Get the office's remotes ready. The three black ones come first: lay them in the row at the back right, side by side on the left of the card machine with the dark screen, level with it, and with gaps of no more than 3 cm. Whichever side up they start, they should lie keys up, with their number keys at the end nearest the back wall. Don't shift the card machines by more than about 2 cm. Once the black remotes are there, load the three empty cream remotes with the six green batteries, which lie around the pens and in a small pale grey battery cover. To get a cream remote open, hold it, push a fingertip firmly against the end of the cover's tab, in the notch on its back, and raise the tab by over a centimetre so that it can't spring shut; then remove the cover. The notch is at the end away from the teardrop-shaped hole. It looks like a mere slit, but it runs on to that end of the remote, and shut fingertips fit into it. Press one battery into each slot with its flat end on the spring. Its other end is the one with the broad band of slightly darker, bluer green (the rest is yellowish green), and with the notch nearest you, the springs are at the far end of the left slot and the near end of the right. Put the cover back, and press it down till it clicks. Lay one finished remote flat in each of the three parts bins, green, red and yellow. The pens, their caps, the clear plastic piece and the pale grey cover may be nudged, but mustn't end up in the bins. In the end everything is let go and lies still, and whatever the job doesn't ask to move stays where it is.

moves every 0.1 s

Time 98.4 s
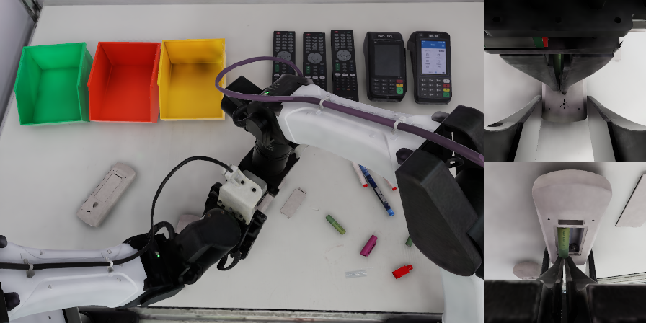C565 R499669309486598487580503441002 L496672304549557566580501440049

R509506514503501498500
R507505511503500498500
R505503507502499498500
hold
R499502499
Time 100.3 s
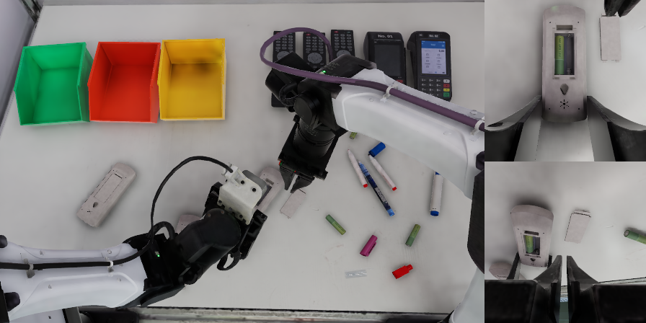C565 R517661314492600500589507455005 L496672304549557566580501440049

R524483478503449502506
R521486478503447502505
R519485480503445502500
R518484480502445502506
R515483482503444502505
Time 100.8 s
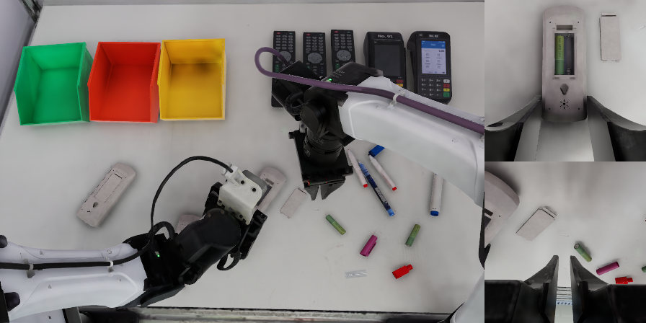C565 R529663311500600501599500513013 L496672304549557566580501440049

R512485480501449503509
R510487479500454503505
R505496481497466503500
R500505482494476503500
R495508485493486503500
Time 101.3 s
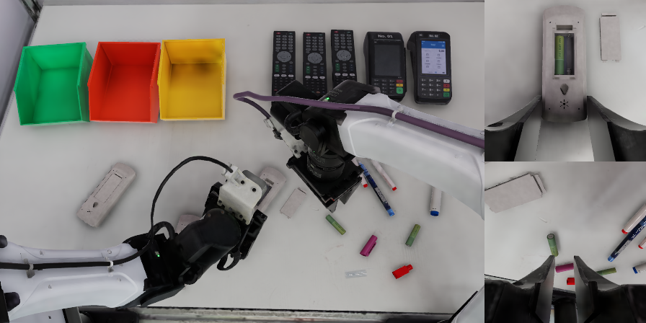C565 R536665306508600501580493560021 L496672304549557566580501440049

R492511487492492504500
R490510488492496504500
R489508487492498505500
R489501487493499506500
R488497487494499507500
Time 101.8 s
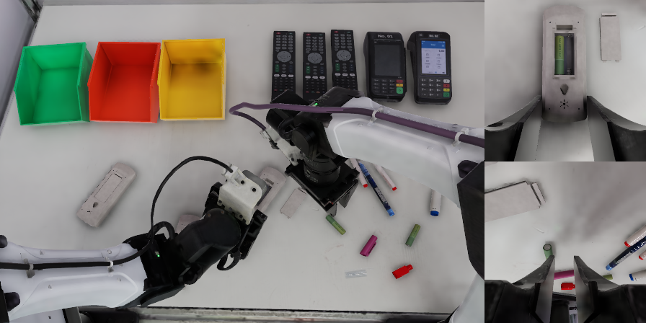C565 R537670306512599497576492564021 L496672304549557566580501440049

R488494487495499508500
R487494488495500508500
R487494488495500508500
R487494487495500508500
R488494488496500508500
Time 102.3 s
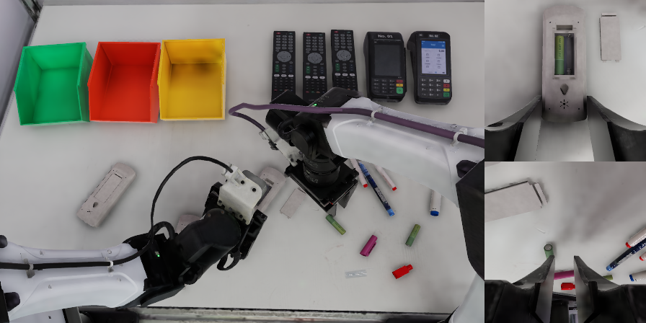C565 R537670306512599497576493565021 L496672304549557566580501440049

R489494490496500507500
R491494492497501507500
R494494495499501505500
R496494497500501504500
R498496499
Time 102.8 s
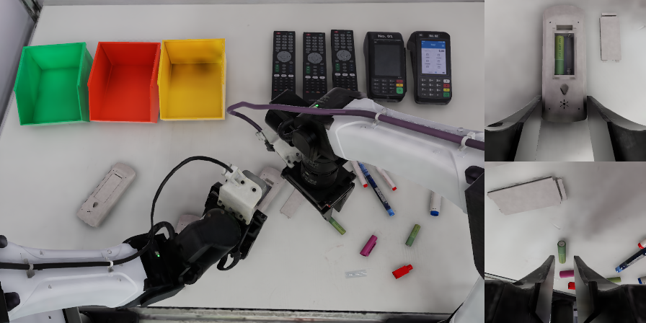C565 R534668304505600494576500565021 L496672304549557566580501440049

hold
R501502500
R501502500
R502502500
R501502500
R501502500
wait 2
R500507501499500498500
R499513501498501498500
R499517500497500497500
R500520500496500496500
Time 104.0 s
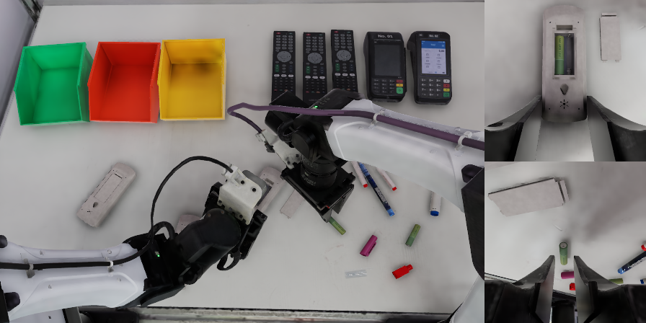C565 R534670303506600493576500565021 L496672304549557566580501440049

R500519499497500496495
R499516500497500497495
R499511500
R500508500
R500506500
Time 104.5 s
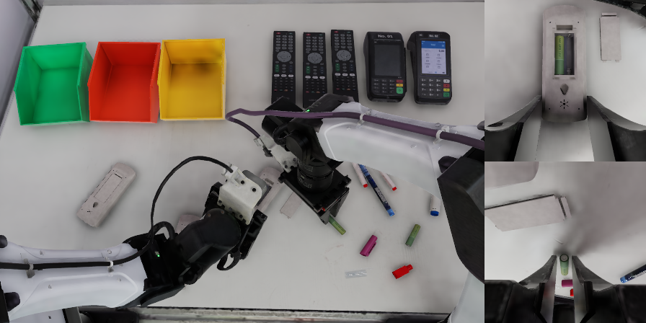C565 R533674303507599491576500565017 L496672304549557566580501440049

R500505500
R500505500
R500505500
R500505500
R500503501
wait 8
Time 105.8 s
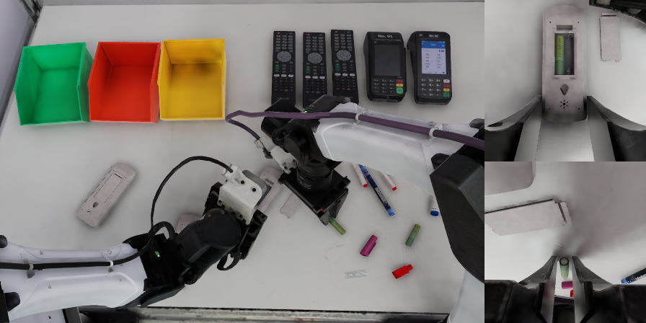C565 R534675303509599490576500564017 L496672304549557566580501440049

R499500501501500500494
R499500501501500500494
R499500501501500500491
R498500499500500501493
R498500499500500501494
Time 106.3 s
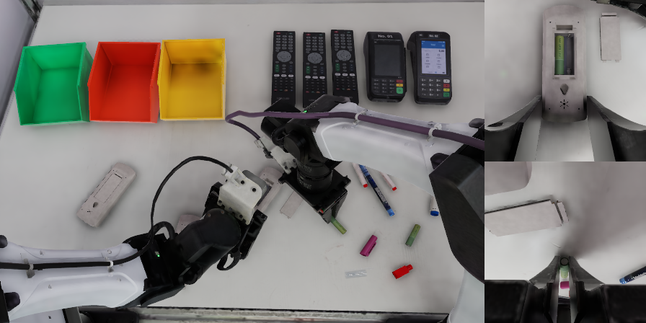C565 R534675303510599490576499565009 L496672304549557566580501440049

R499500499500500501495
R499500499500500501495
R499499499500500501504
R500485498502500503500
R500471497504500504500
R499461498508506506500
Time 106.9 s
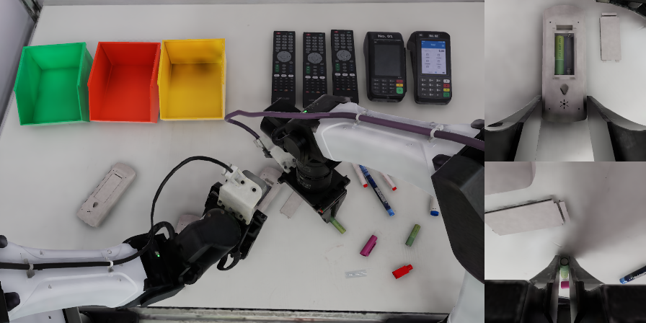C565 R533673304508599492576499565009 L496672304549557566580501440049

R499454500511512507500
R497455503513524506500
R496462505513534504500
R495473509512544502500
R493478513513549502500
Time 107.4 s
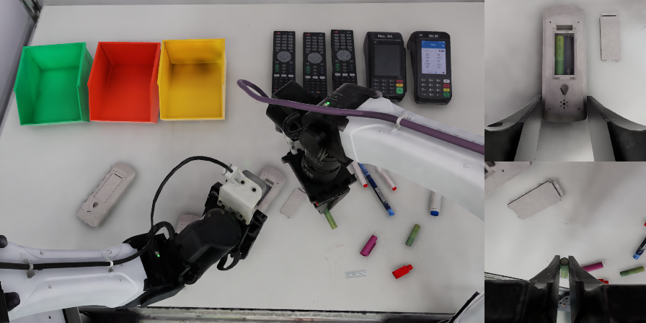C565 R530663305501600504593498538009 L496672304549557566580501440049

R491479518514552503500
R490478520516553505500
R489477521517554506500
R489476523518554508500
R489476523518552509500
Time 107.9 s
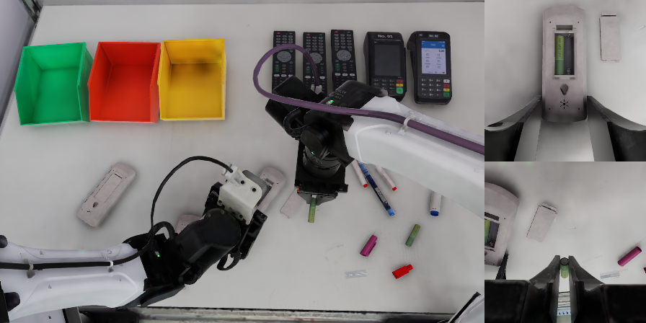C565 R526660308505599514598498479009 L496672304549557566580501440049

R490477522518550509500
R482484522515540506500
R474492522512530503500
R469498522508519501500
R471506522504511498500
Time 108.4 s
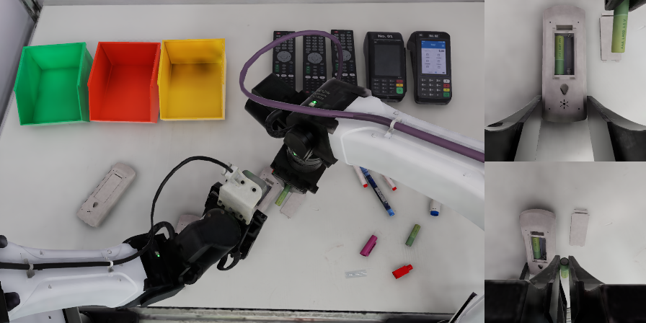C565 R515659314506597523583508444009 L496672304549557566580501440049

R482508517502507496500
R489504514502504496500
R495499511503503496500
R497497510503502497500
R501496508503501497500
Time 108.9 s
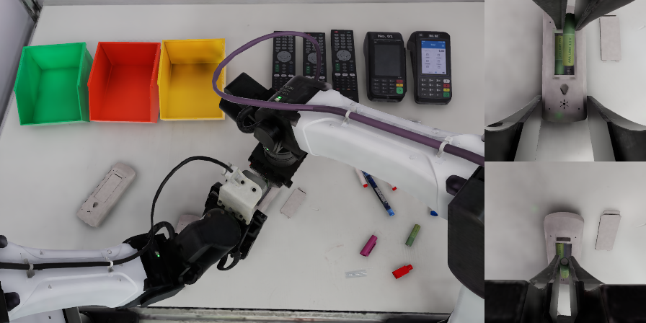C565 R508662318506597523580508441009 L496672304549557566580501440049

R505496506502501496500
R507495505503501496500
R507495505503501496500
R507495505503501496500
R507495505502501497500
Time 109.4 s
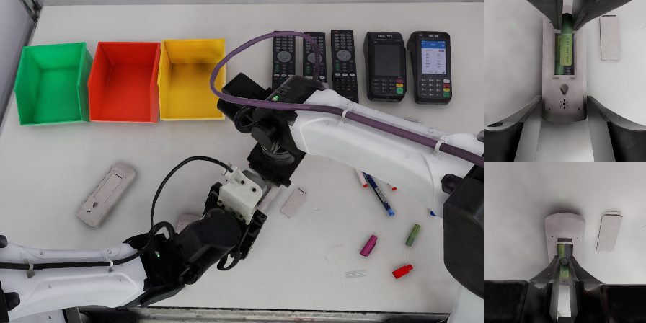C565 R508662318508597523580508441009 L496672304549557566580501440049

R506496505502501497500
R505497504
R504499503
R503500501
hold
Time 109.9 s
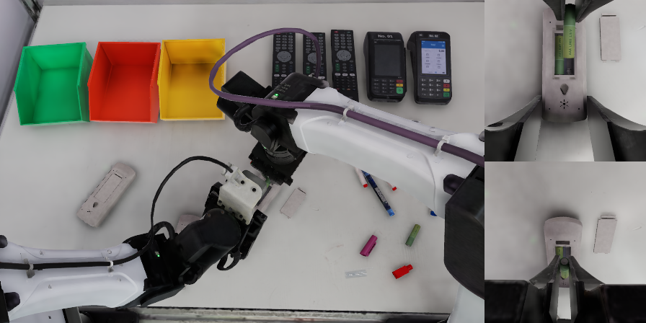C565 R509661319510596524580506441009 L496672304549557566580501440049

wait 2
R500506501499500500500
R500512501498499499500
R500516501497499498500
R501520500497499497500
R501517500497499497500
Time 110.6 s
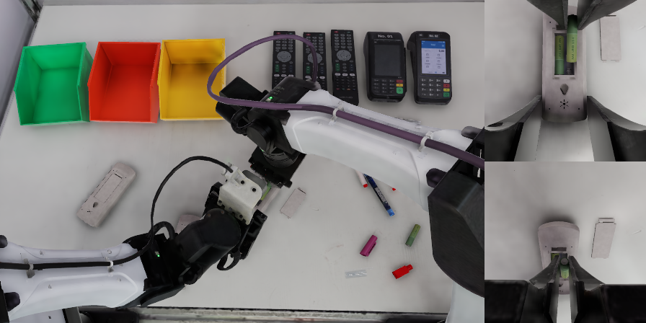C565 R510665319513597522580502441009 L496672304549557566580501440049

R501513501
R501508501
R501505501
R500504499
R499504497
R498504496
R498504495
R498504494
R497505493499499499500
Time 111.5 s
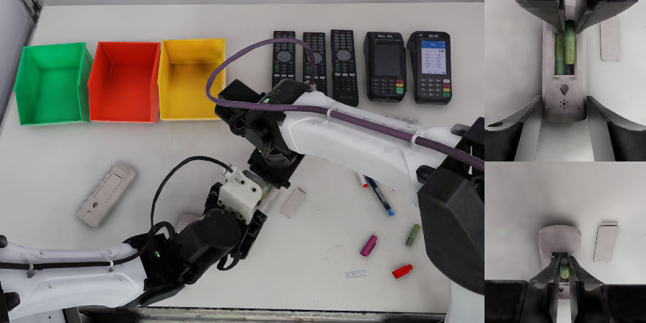C565 R509667319514597521580502440009 L496672304549557566580501440049

R497505493
R497505494
R498504496
R498504497
R498503497
R498503497
R498503497
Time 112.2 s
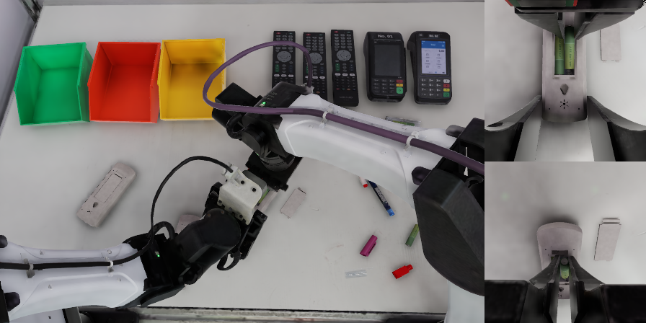C565 R509668318514597521581501441009 L496672304549557566580501440049

R499502498
hold
hold
hold
R500501499499500500518
R501501499499500500518
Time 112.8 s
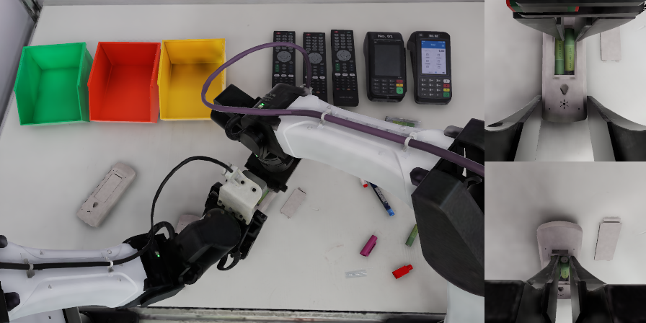C565 R508668318514597521581501441011 L496672304549557566580501440049

R500501499499500500515
hold
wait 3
R499491495499499503500
R497481491498497506500
R497481489492497509500
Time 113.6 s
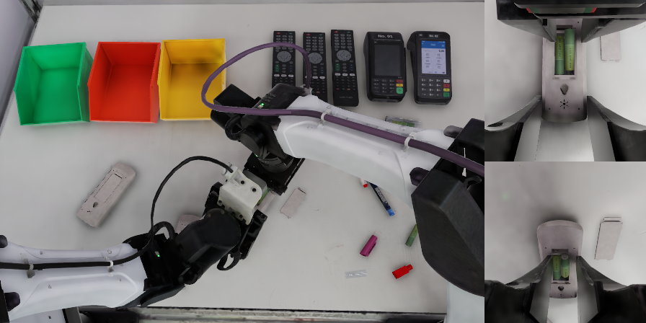C565 R508668317513597520581501441027 L496672304549557566580501440049

R497480488486496513500
R499478492482497516500
R500477498479498519500
R501477504479499520494
R500481504478498519494
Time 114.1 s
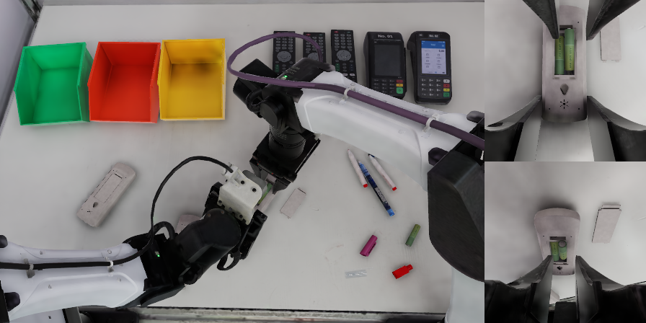C565 R508664317496600500580503440023 L496672304549557566580501440049

R500489503480498516494
R500494501481498514500
R500498499486498511500
R499498500489498509500
R499499500493498506486
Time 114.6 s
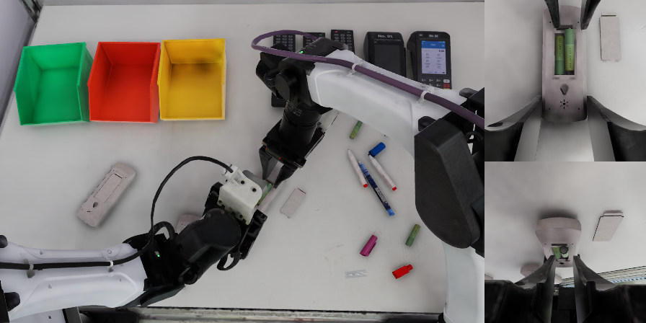C565 R509666318485597482579501439017 L496672304549557566580501440049

R498499500495498504486
R499497499497499503491
R500494500498499503500
R500492500499499504500
R500492500499499504500
R500492501499499504500
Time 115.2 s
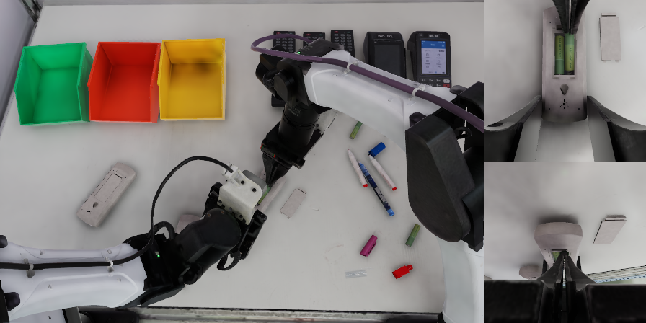C565 R509667318485597479580500440002 L496672304549557566580501440049

R500492501499499503500
R500492501
R500493501
R499496500
R500497500
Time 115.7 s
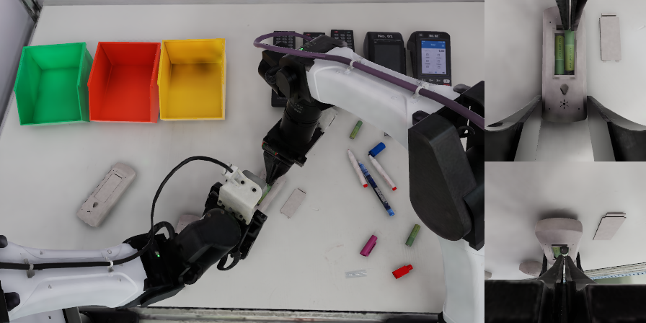C565 R509666318483596478580501441002 L496672304549557566580501440049

R500498500
R500498501
R499498501
R499498501
R500498501
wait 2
R500503501500501500500
R500507501499502499500
R500511500498502498500
R501516500497501498500
R501517499497502497500
R502518499496502497500
R500517498497502497500
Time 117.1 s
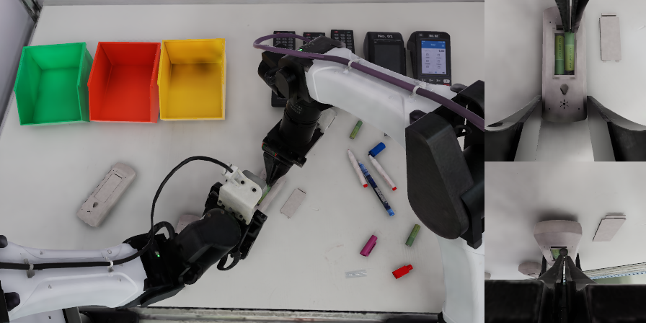C565 R509667318483596477581500441002 L496672304549557566580501440049

R499515496497502497500
R498514495497502497500
R496513493497502497500
R495514492497501497500
R495514491497501497500
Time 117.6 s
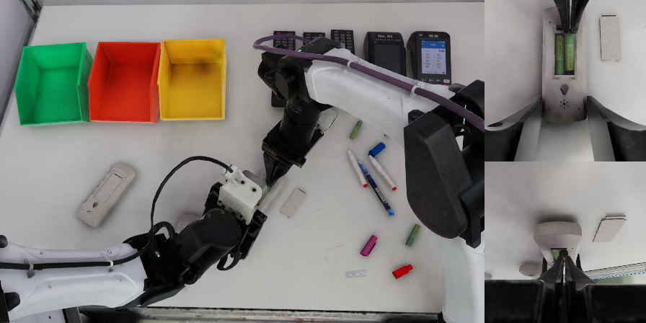C565 R509667318483596476580499440002 L496672304549557566580501440049

R495514491497500497500
R496514492497500497500
R497514493497500497500
R498514494497501497500
R498513494497501497500
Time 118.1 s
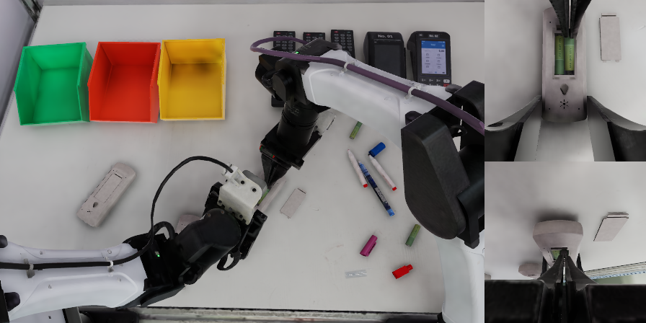C565 R508667317484596476580498440002 L496672304549557566580501440049

R498512494497501497500
R499512496498500497500
R501510499
R503509502
R504508504502500497500
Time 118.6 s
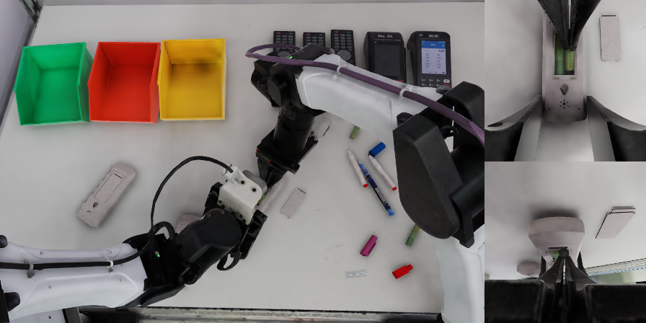C565 R507668315483594472579496439002 L496672304549557566580501440049

R504508504502500497500
R504507503502500497500
R505507503501500497500
R505507503501500497500
R505507502501500497500
R505507502501500497500
R505507502501500497500
R505507502501500497500
R504508500501500496500
R503510499500500496500
R503511498500500496500
R502512496500499495500
R502512497500499496500
R502512497500498496500
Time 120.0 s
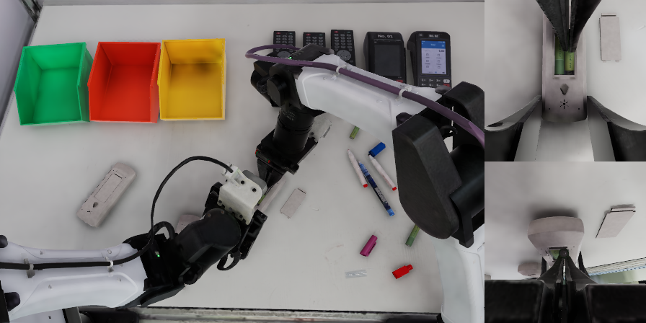C565 R506668315483594472579495438002 L496672304549557566580501440049

R503512497500498496500
R503512497500498496500
R503511497500498496500
R503511498500498496500
R503511498500498496500
R503511498500498496500
R503511498500498496500
R503511498501498496500
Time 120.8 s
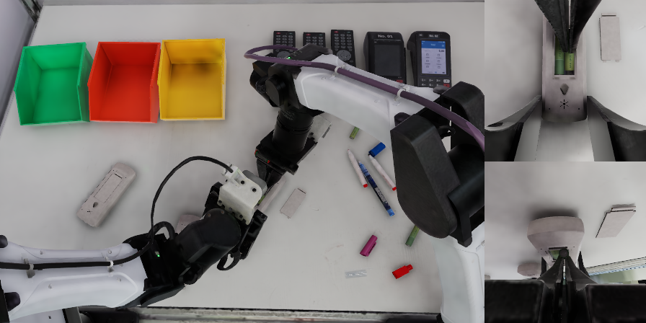C565 R506668314484594471579495438002 L496672304549557566580501440049

R503511498501498496500
R503511498501498497500
R503511498501498497500
R503511498501499497500
R503511498501499497500
R503501498502498498500
R504490498504498499500
R505486500504498500500
R506482502505498501500
R505480504506499502500
R506478505507499502500
R506476506507499503500
R506475506508499503500
R505475505507499504500
R503476503506499504500
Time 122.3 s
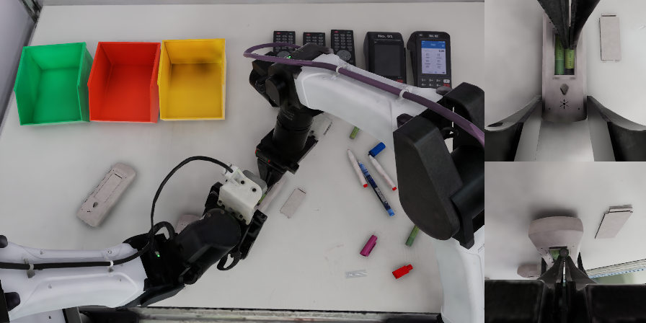C565 R507668315486595474579495439002 L496672304549557566580501440049

R503476502505499504500
R502476501504499505500
R502476501504499505500
R501477501504499505500
R501481501503499504500
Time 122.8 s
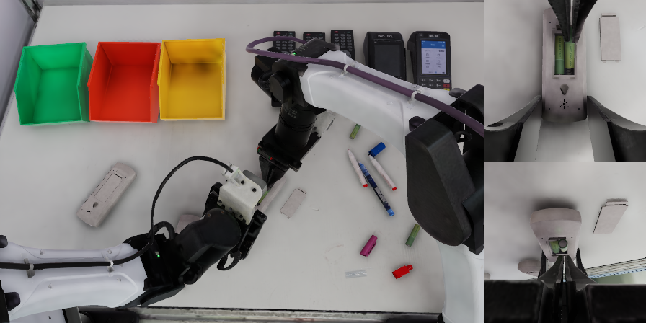C565 R508664316484596478579499439002 L496672304549557566580501440049

R500488500501499503500
R501496498
R500501497
R500502497
R499502497
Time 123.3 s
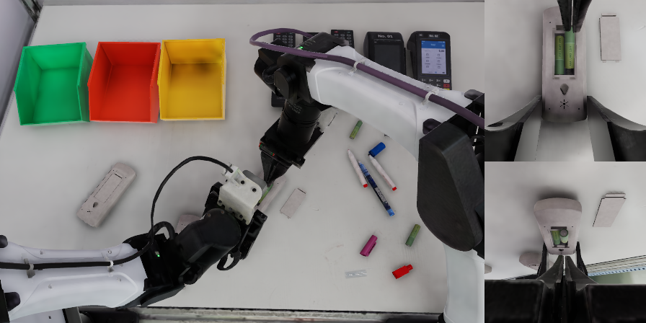C565 R508662316483596479580501440002 L496672304549557566580501440049

R499502498
R499503499
R499503500
R499503500
R500503500
R500503501
R502500507500500500500
R505498513501500501500
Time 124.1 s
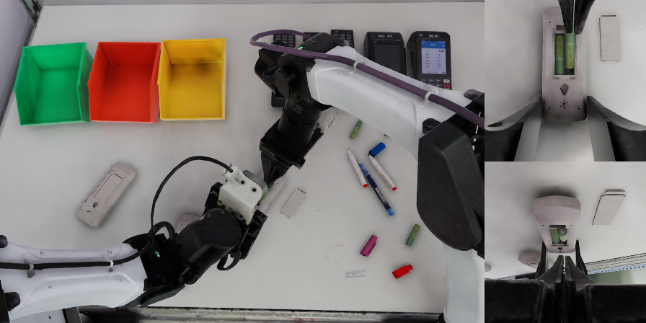C565 R508662316482596478580501440002 L496672304549557566580501440049

R504500515
R502503514
R499506507
R497509502
R497509501
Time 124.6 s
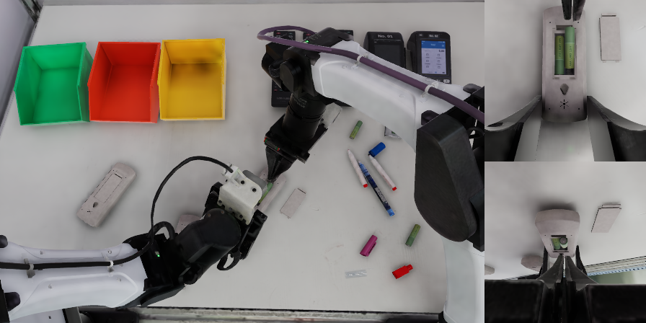C565 R510663319482596477579501439002 L496672304549557566580501440049

R498510500501500500500
R498509499
R498507500
R497506500
R497506500
R498506500
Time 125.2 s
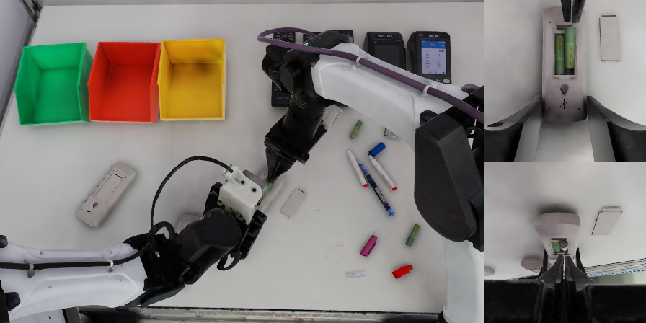C565 R510664319482596478579501439002 L496672304549557566580501440049

R498506500
R499505500
R499504501
R499502501
hold
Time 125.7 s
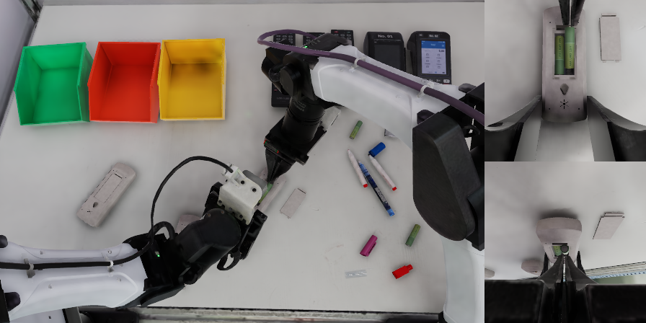C565 R510665319482596478579501439002 L496672304549557566580501440049

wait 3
R500504499
R499509499499500498500
R500513499498500498500
R501515498497500497500
R501512499498500498500
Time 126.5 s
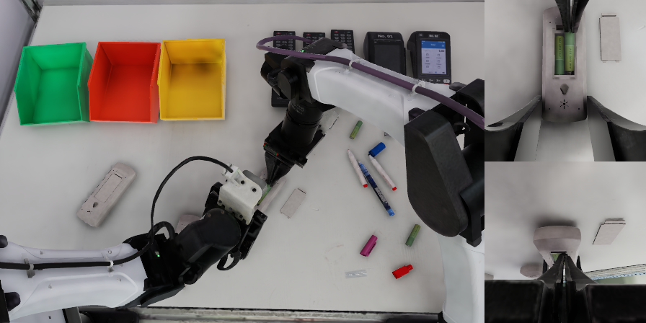C565 R510668318482595476579499439002 L496672304549557566580501440049

R501509499498500498500
R500510498498500497500
R499510496498500497500
R497510493498500496500
R494510490497500496500
R492510489497499496500
R491510487497498496500
